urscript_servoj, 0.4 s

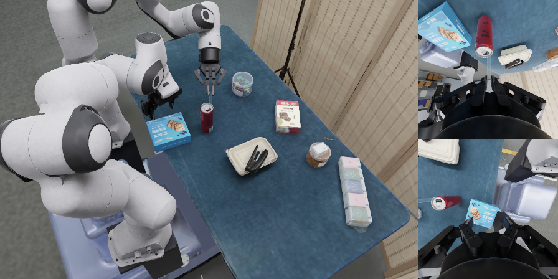R joints 31 -28 29 -153 17 127 77, 190 80 239, -1 1 -100, -97 -25 0, 76. L joints 22 2 -19 -135 -47 99 -84, 398 100 237, -33 -75 -57, 92 -40 0, 11. Camera 28 -675 1141, 24 52 -82, 90 -43 0
servoj([0.5368, -0.4944, 0.5113, -2.6743, 0.3006, 2.2128, 1.3498]) # right
rq_move(27) # right
servoj([0.3832, 0.0316, -0.3230, -2.3523, -0.8276, 1.7325, -1.4624]) # left
rq_move(221) # left

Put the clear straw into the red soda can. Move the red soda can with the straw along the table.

servoj([0.3700, 0.1299, -0.3232, -2.3813, -0.8280, 1.8382, -1.3895]) # left
